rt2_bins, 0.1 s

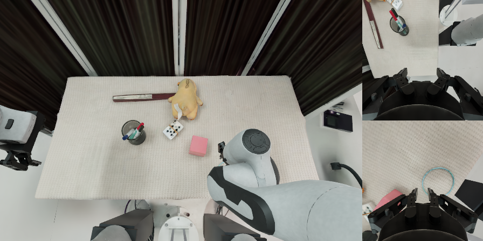R 338 -169 72, 0 0 -100, -86 -51 0, 30. L 306 419 303, -4 0 -100, -100 -1 4, 85. Camera 207 16 848, 36 1 -93, 6 -100 2

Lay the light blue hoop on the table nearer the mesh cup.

0 129 127 122 128 128 128 164 128 129 128 128 128 128 0
